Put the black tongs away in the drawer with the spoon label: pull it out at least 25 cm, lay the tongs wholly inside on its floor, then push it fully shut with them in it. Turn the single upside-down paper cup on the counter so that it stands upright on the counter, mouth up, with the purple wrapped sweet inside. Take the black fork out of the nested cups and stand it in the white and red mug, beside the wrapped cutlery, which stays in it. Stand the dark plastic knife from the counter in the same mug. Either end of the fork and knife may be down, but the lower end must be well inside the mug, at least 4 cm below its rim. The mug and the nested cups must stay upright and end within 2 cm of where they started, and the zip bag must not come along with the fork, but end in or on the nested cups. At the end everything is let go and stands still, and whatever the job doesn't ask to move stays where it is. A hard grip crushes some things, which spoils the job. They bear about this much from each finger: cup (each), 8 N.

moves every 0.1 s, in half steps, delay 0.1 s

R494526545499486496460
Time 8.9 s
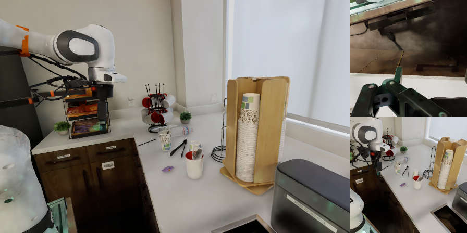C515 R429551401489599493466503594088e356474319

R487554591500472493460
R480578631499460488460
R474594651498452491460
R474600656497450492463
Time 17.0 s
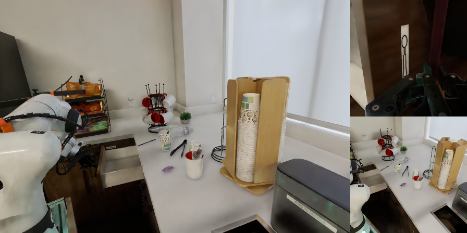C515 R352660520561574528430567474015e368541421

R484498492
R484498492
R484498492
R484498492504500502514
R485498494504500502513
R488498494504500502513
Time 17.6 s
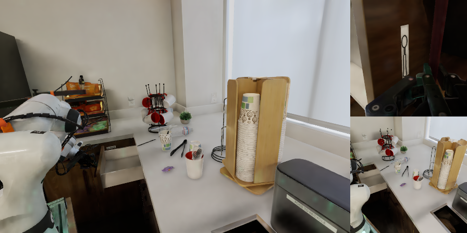C515 R350660519560575529430566475022e368541421

R498498494504502499506
R508498497
R510498497
R510498497
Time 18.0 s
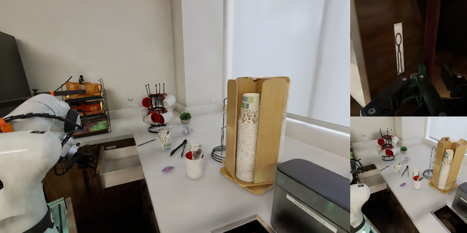C515 R349660519560575529429566476028e367541421

R510498497
R510498497
R509498498
R507496500
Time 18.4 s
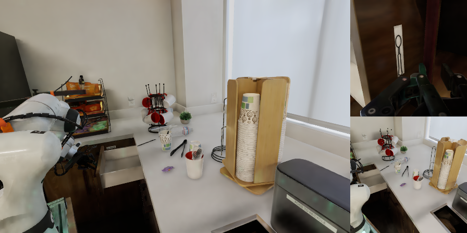C515 R350661518560574529429567476028e367541421

R505494504
R502494506
R500492507
R499494506
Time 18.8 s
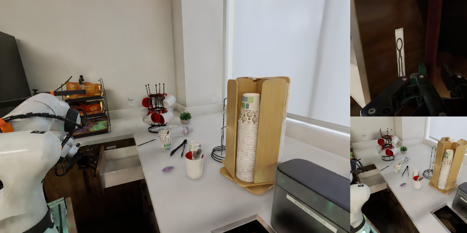C515 R350660518560574530430567477028e367540421

R500496503
hold
hold
hold
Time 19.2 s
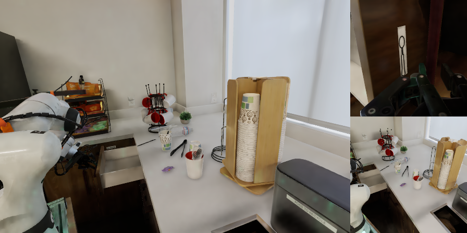C515 R350660519560574530429567477028e369538421

hold
R483480491489498529500
R467458480479498559500
R471412462472498582500
R478368449469496597500
R515334438473506593500
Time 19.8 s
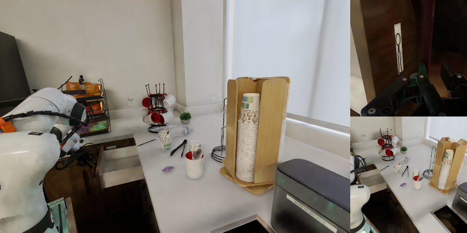C515 R345654518534591522412539472028e382528421

R548322428478518583500
R585332430480538569536
R603348434480554556536
R615362447480568546534
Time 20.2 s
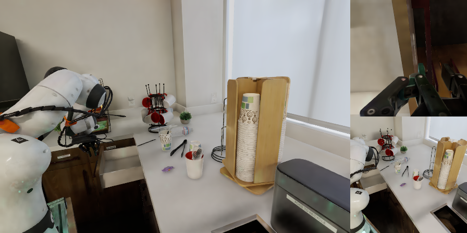C515 R354632512502599510401504484035e405510415

R621368460479576541523
R628372470477582535514
R633372473476586534500
R637374478475586529500
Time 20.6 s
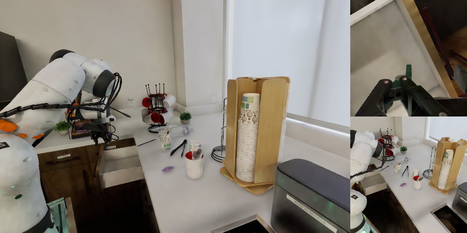C515 R377612505482598501406482529064e422497402

R639376481475586529500
R643382483473584528500
R645386489475584527500
R649390494474582525500
